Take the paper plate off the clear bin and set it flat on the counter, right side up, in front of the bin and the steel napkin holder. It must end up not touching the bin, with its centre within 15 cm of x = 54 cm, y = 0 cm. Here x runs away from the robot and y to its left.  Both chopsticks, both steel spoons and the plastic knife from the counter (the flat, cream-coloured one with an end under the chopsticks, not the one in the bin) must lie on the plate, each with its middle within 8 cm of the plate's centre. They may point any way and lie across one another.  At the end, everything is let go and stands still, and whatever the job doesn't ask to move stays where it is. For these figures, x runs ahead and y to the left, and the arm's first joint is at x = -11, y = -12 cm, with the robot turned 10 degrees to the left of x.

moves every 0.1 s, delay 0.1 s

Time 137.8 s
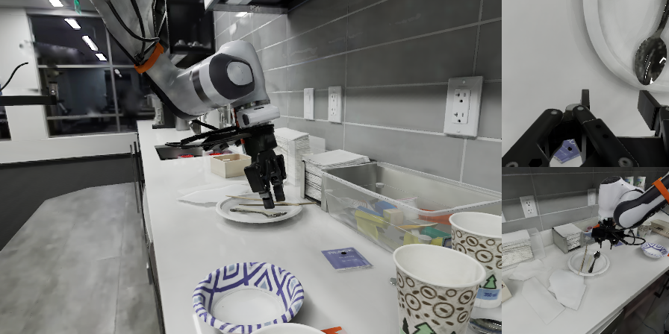C513 R515561420522596486551501586053e421442359

R523498459497494494500
R523498459497494494500
R524498460497495494500
R524498460497495494500
R524498460497495494500
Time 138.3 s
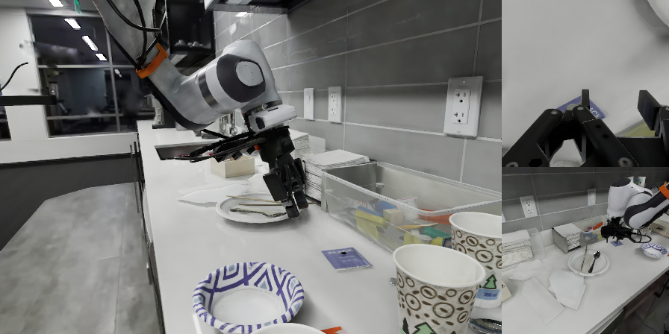C513 R526561405532593483548499588053e422441356

R524499460497494494500
R524499460497495494500
R524499460497495494500
R525499460497495494500
R526500461497495494500
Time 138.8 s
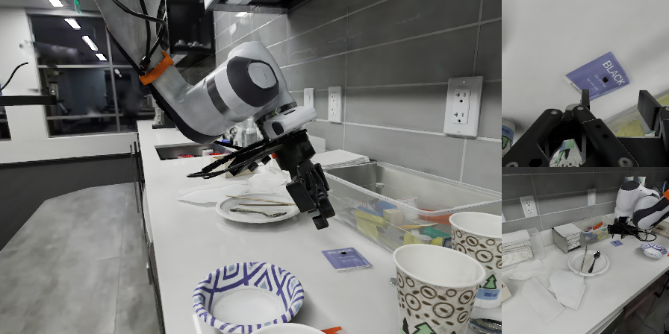C513 R537560390541589481544499590053e424441353

R527501461497496494500
R528503462496496494500
R529505462496496493500
R530506463496496493500
R522506475497497495500
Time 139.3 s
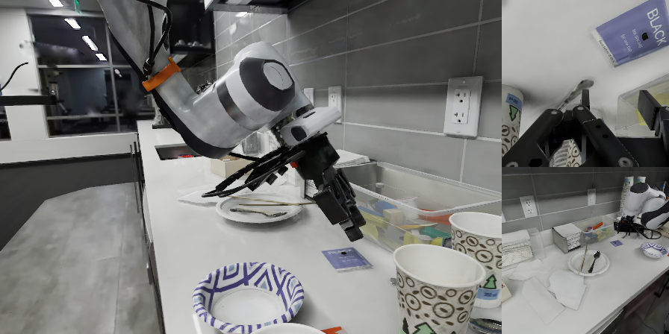C513 R548559374550584479540499592053e426441351

R521506477498498496500
R520504480498498496500
R522503480498498496500
R519502484498499497500
R519502486
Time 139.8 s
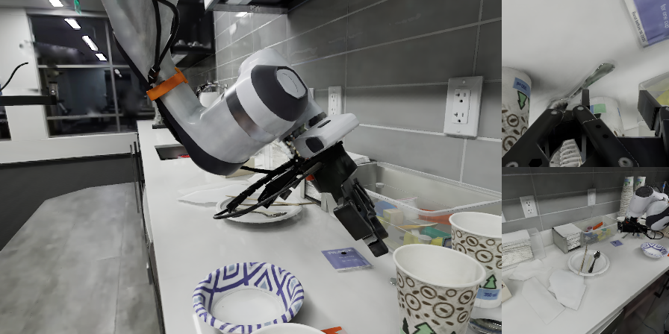C513 R553561366554582479538499592053e429443351

R518502489
R518502489
R517502490
R516502491
R515502492499497499500
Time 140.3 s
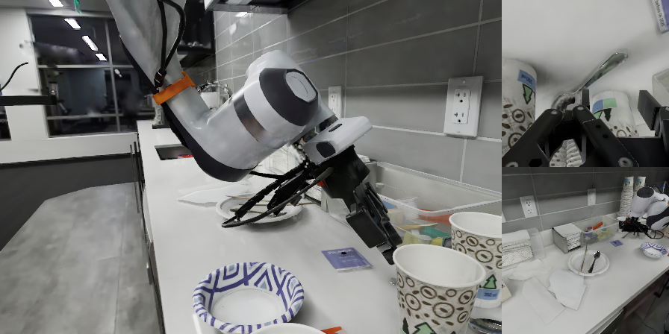C513 R556562362554581478540498592053e431444351

R515502493499497500500
R514502492498497500500
R512502495498497500500
R510502498
R509501500
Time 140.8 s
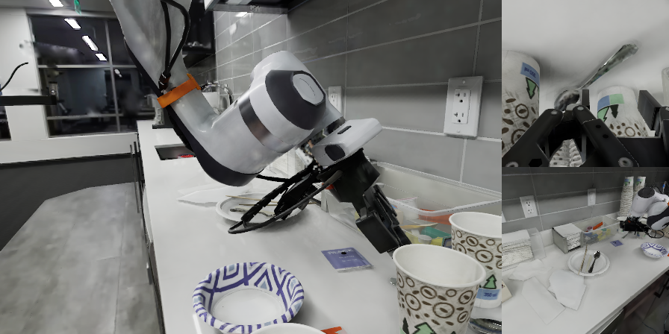C513 R558562360555581478539498592053e433445351

R508501500
R508501500
R507501500
R505501500
R503501500
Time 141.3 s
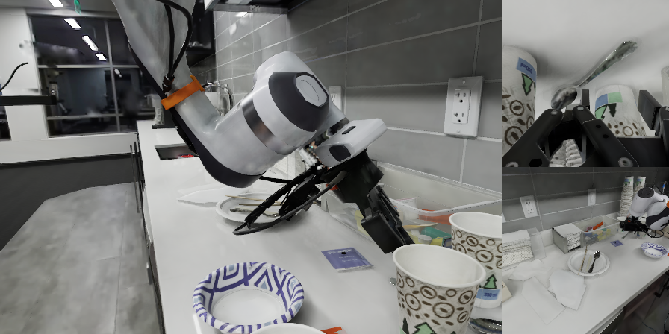C513 R560562360555581479537499593053e434446351

hold
hold
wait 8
R501506498
R503513497
R505519496
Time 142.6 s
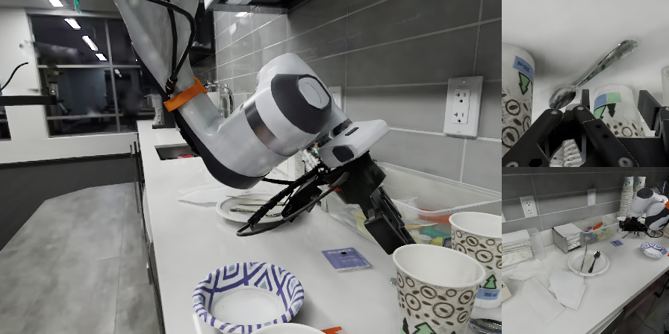C513 R561563360555581479537499593053e435447352

R507525496500501500500
R509527496
R512527497
R510523499
R509519500
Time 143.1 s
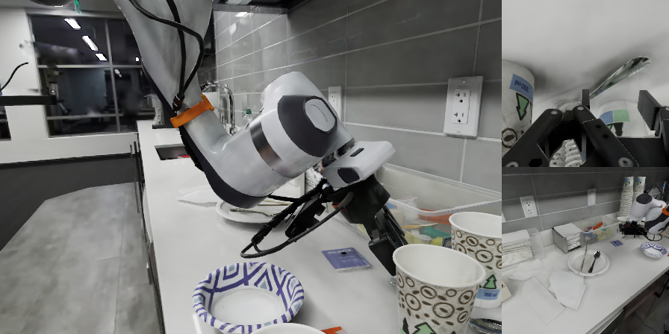C513 R562570358554581479536500593053e438451354

R506514501
R505511501
R504508501
R504506501
R503505501
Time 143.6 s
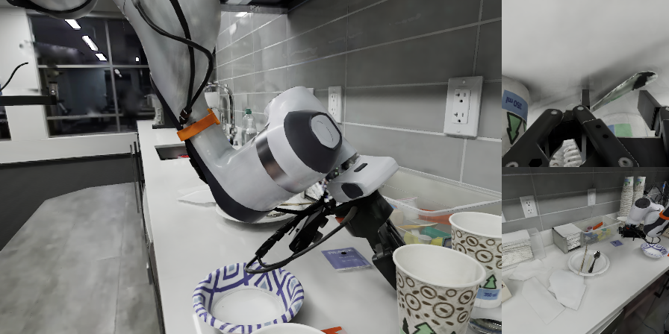C513 R563575358554581479536500593053e441454356

R503505501
R498505498501509499500
R493504495500515499500
R488505493500519499500
R485505493499519500500
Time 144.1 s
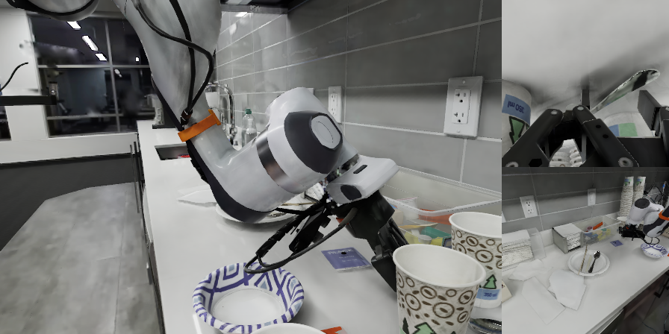C513 R563575357554581477542498591053e441454357

R485505494499516500500
R485505493498515501500
R485505491498515501500
R484505491499515501500
R485505492499514501500
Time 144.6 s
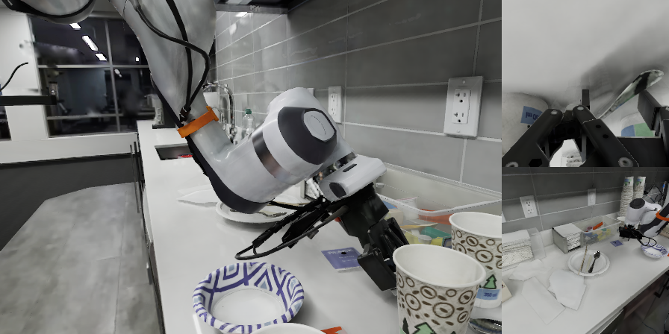C513 R560575355549581468557498582053e439454360

R487504494499510501460
R488504495498507501460
R489503497499506500460
R490503499499505500461
R490504500499504501472
